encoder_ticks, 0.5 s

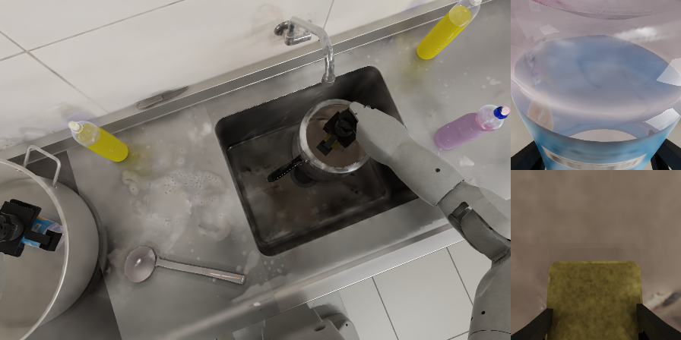R joints -36 -47 57 70 31 7 71, 581 -368 74, -4 2 -100, 90 43 -3, 53. L joints 79 72 -91 -90 -21 -18 79, 581 530 357, 6 23 -97, -79 61 10, 71. Camera 400 1 1197, 15 -6 -99, -34 -94 0
1644,1510,2695,2848,2395,2128,2850,53,2952,2870,1010,1028,1811,1843,2944,71

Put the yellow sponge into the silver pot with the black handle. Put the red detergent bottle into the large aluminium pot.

1645,1527,2702,2814,2404,2143,2832,42,2944,2869,1007,1035,1811,1847,2931,56
